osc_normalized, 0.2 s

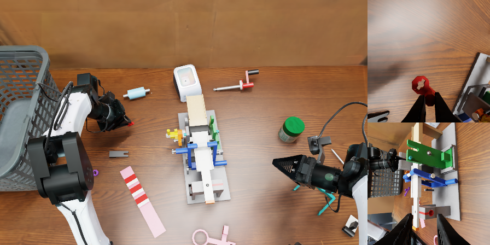R 249 -220 200, 47 75 -46, 3 -54 -84, 27. L 458 239 81, 18 -46 -87, 40 -77 49, 10. Camera 20 36 866, 48 0 -88, -2 -100 -1

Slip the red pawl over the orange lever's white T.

[0.000, 0.000, 0.000, 0.000, 0.000, 0.000, 0.45, -0.060, -0.072, 0.026, -0.136, 0.118, 0.131, 1.00]
